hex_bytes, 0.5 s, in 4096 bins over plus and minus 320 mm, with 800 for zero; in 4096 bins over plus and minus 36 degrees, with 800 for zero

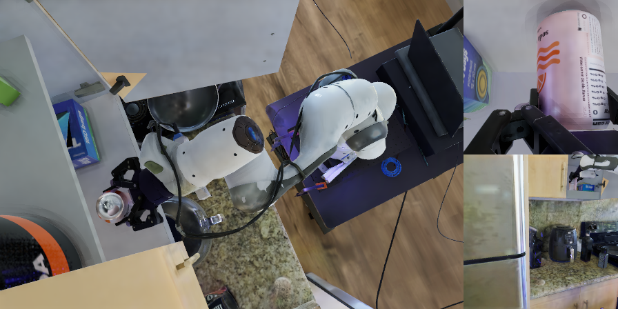R -240 795 40, -78 53 -32, 40 3 -92, 65. Camera 1469, 0 98 18, 100 0 0

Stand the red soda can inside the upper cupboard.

8007FF8027FE7FC7F142F
